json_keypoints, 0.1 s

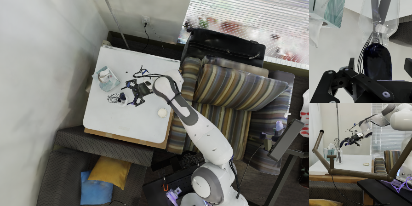R 762 137 206, 6 93 -36, -99 1 -15, 88. Camera 618 5 1056, 5 -2 -100, -36 -93 0
{"arm": {"points": [754.7, 24.7, 249.2, 815.4, 136.2, 214.5, 708.8, 137.1, 198.5]}}

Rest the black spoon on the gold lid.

{"arm": {"points": [757.0, 31.6, 246.2, 817.6, 143.0, 211.3, 711.1, 143.9, 195.4]}}
